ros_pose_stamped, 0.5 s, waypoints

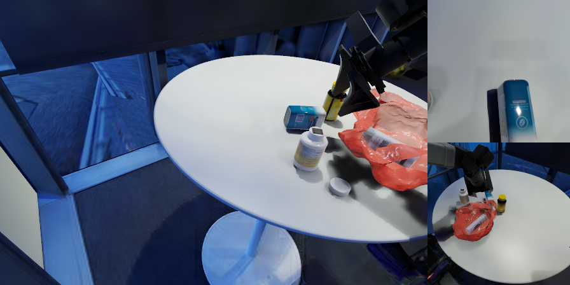R 534 7 106, 51 38 -77, 77 -60 21, 69. Camera 280 522 371, 65 -42 -64, -52 -86 4
pose: {position: {x: 0.5342, y: 0.0069, z: 0.1063}, orientation: {x: -0.831, y: -0.442, z: -0.335, w: 0.052}}
gripper: {position: 0.0691}

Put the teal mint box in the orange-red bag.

pose: {position: {x: 0.5519, y: -0.0087, z: 0.1094}, orientation: {x: -0.799, y: -0.486, z: -0.349, w: 0.056}}
gripper: {position: 0.0684}
